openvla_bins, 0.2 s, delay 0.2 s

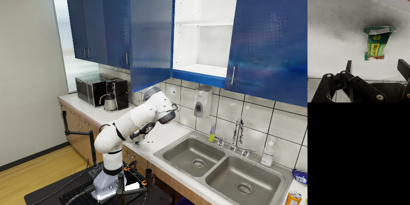R -125 295 1604, 30 47 83, -90 -14 40, 86. Camera 1081, 0 -94 -35

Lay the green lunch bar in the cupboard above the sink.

128 128 128 128 128 128 255
